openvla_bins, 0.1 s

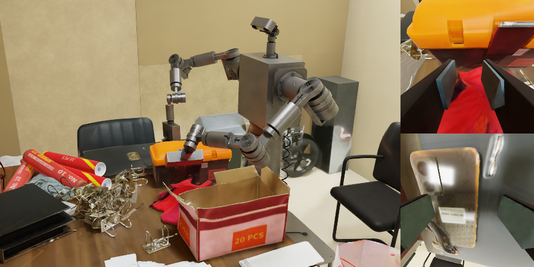R -148 93 2283, 5 97 23, -41 -19 89, 81. L -88 139 1897, -18 32 93, 97 -7 21, 33. Camera 934, 0 -94 -34

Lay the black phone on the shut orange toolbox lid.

128 128 128 127 126 127 255 128 128 128 128 128 128 102
